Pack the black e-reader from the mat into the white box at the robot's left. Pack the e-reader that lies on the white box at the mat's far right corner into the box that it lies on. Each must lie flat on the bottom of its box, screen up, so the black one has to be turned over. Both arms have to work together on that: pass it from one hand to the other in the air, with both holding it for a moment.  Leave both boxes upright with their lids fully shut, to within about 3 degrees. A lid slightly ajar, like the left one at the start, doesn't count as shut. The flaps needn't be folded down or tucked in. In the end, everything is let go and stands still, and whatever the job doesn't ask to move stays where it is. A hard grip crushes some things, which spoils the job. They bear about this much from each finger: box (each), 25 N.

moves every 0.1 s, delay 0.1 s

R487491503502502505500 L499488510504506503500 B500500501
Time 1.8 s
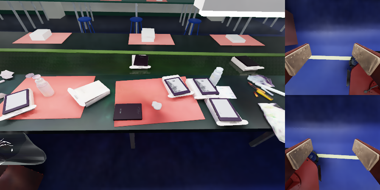C546 R603718252499597524600500504074e609618169 L398721240497598522600503503074e396617159 E500546

R473482504505505510500 L498475522509513505500
R468479505506506511500 L498472525510515506500
R469480504505505511500 L497473524510515506500
R469480504505505511493 L498472524510514506500
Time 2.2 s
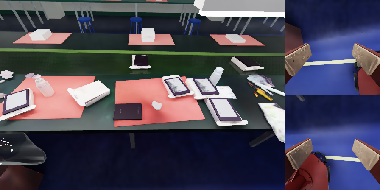C546 R592710254487594530599514498074e607617165 L397712247494594533599510487074e393616157 E500546

R469480505505505511493 L498472524510514506500
R469480504505505511495 L498472524510515506500
R470480504505506511500 L498472523509515506500
R469480505505506511500 L498471524509514506500
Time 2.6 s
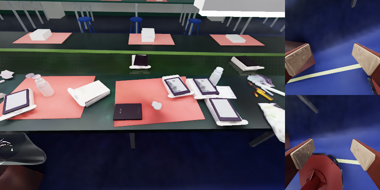C546 R578701256474588539595532492067e604615160 L396700257495588547592522469074e387613155 E500546

R469480505505505511500 L498471524510514507500
R469479504505505511494 L498471524510515507500
R469479504505506511494 L499471524510515506500
R469480505505506511495 L499472524510515506500
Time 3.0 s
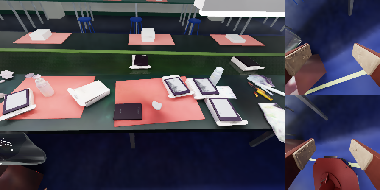C546 R565691258463580548587548487063e600612156 L394688266498580559581536454074e378611156 E500546

R469480505505505511500 L499472524510515506500
R469479504505505511500 L499471524510514506500
R469479504505505511500 L499471523510514506500
R469479505505506511494 L499471523510515506500
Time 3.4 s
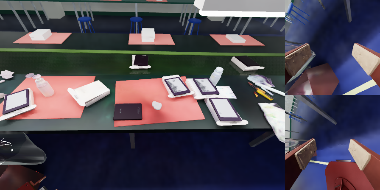C546 R552682261454568557576563485060e596610152 L393677276505571570566550444074e368607159 E500546

R469479505505506511494 L499471523510515506500
R469479505505505511500 L499471523510515506500
R469480504505505512500 L500471523510515506500
R470480504505506512495 L500471523510514506500
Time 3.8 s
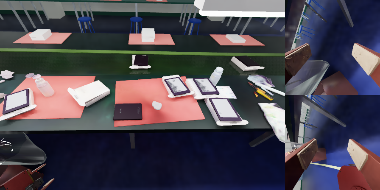C546 R538672262448555565562577484055e594609150 L392665286515562577547564440074e356602165 E500546

R470479505505506511495 L499471523510514507500
R469479505505505511500 L499471523509515507500
R469479504505505511500 L499471523509515506500
R471481505505505511500 L499471523510514506500
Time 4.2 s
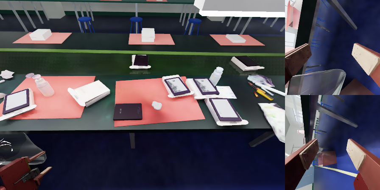C546 R524662264446540574546588486051e600612154 L392652296527553581528576441074e346595173 E500546

R470480506505505511500 L500471522510514506500
R471479506507505509495 L500471522510515506500
R470478505506505510495 L499471522510515507500
R470478505506505510500 L500471522510515507500
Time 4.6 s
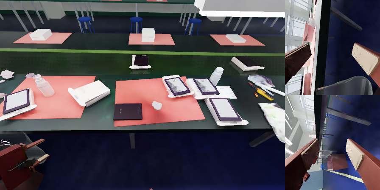C546 R511654266447526580529595489048e610621172 L392641305540544580508585449074e338587183 E500546

R470478506506505511500 L499470523510515506500
R469478505506505511500 L499470522510514506500
R470478505506505510500e466502506 L499470522510514507500
R470478505506505510500e463500503 L500471522510515506500
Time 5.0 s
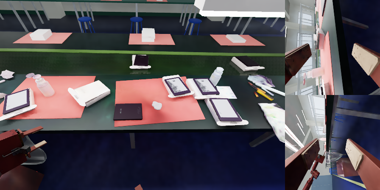C546 R498645268450510586511599495048e599624179 L391629315553537576491592461074e333580194 E500546

R470478504506505510500 L500471522510515506500
R482488501503503506500 L499482513506508504500
R495496499 L500494503502502501500
hold
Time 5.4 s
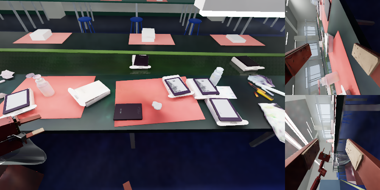C546 R489637270455500589499600500048e587624181 L390620322562533571479594474074e332577203 E500546

hold
hold
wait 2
E500570
E500570
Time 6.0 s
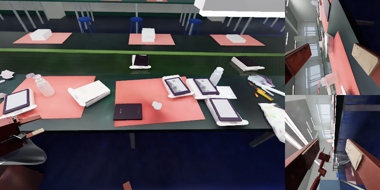C546 R489637270455500589499600500048e587624181 L390620322562534571479594474074e332577203 E500548

E500524
hold
hold
B505499500
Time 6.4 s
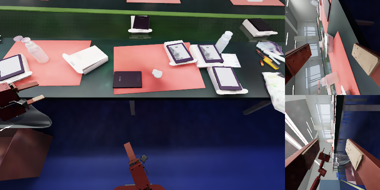C561 R491636265456500590499600500048e588623175 L393619318563533570479594474074e333576200 E500560

B510498500
B515498499
B518497499
B519496499
B518496499
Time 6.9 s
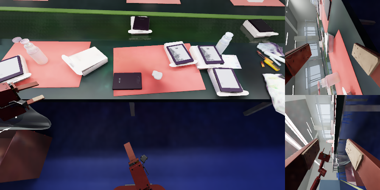C560 R492640270457500590499600500048e589626179 L394622324564533569479594474074e333579206 E500560

B518496499
B518496499
B518496499
B519496499
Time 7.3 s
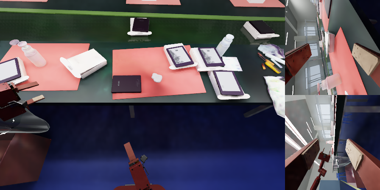C560 R487637270456500590499600500048e584624180 L389620323563533570479594474074e329576205 E500560

B519496499
B519496499
B519497499
B519497499
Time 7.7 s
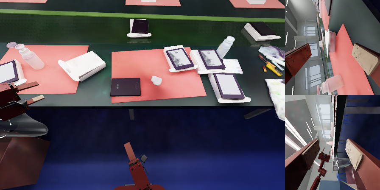C560 R488638266456500590499600500048e586625177 L390620319563533570479594474074e330577201 E500560

B518497499
B518496499
B518496499
B519496499
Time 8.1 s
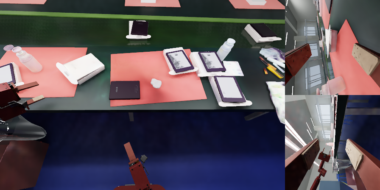C561 R489638268455500589499600500048e588625180 L390620320562534571479594474074e332577201 E500560

B519496498
B519496498
B519496499
B519496499
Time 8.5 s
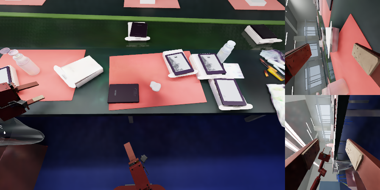C560 R489638267456500590499600500048e587625177 L391620321564534570479594474074e331577203 E500560

B518496499
B518496498
B518496499
B519496499
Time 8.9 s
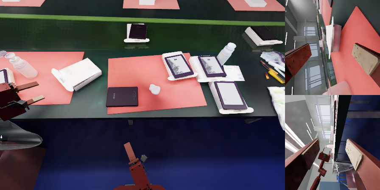C560 R489638267457500590499600500048e587625177 L392620321564534569479594474074e331577203 E500560

B519496498
B519496498
B519496499
B518497499
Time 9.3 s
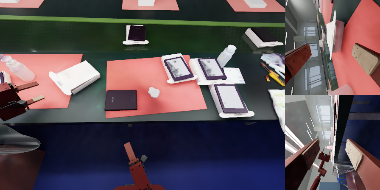C559 R492636270457500590499600500048e588623179 L395618325564534569478594474074e333575207 E500560

B518497499
B514497499
B509498499
hold
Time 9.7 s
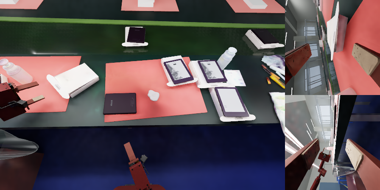C560 R488635269456500590499600500048e585622180 L390618322563534570479594474074e330575204 E500560

hold
hold
hold
L504502504
L509505507500502500500
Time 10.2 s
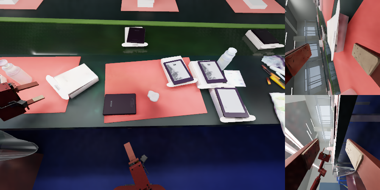C560 R487635269456500590499600500048e585622180 L390618322563534570479594474074e330575204 E500560

L510505507
L510505508501502500500
L510505508
L508504506
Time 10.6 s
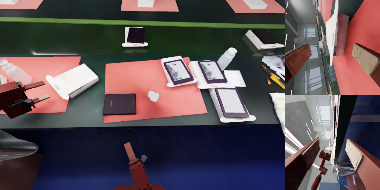C560 R488635269456500590499600500048e585622179 L394621325565533568478594475074e332578208 E500560

L507504506500501500500
L508505507
L509503507
L508503507
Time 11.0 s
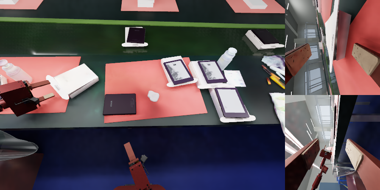C560 R488635269456500590499600500048e585622179 L397623328566533567477594475074e334580212 E500560

L508503507
L508502507
L507501507
L507501507
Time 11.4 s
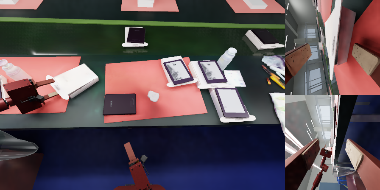C560 R488635269456500590499600500048e585622179 L400624331566533567477594475074e336581215 E500560

L507501507
L508501507
L505494504
L501487501
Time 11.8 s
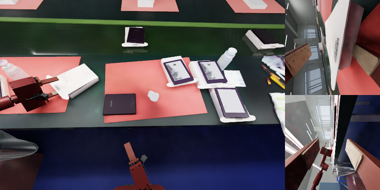C560 R488635269456500590499600500048e585622179 L403624334566533567477594475074e337582218 E500560

L500482501
L501479501
L502475503
L502472504
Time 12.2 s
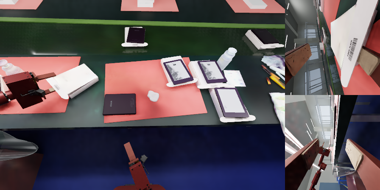C560 R487635269456500590499600500048e585622180 L404616334566533567478594475074e335577219 E500560

L504471505
L506472506
L508472508
L508473510
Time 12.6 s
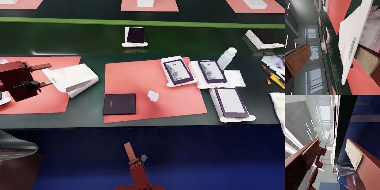C560 R487635269456500590499600500048e585622180 L406604337566534567478594475074e333570222 E500560

L510474511
L511474511
L512475513
L514477514
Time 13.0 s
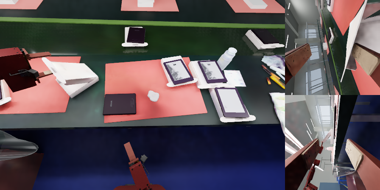C560 R487635269456500590499600500048e585622180 L410593342566534567478594475074e333564228 E500560

L516479514
L516480515
L517481517
L518483518
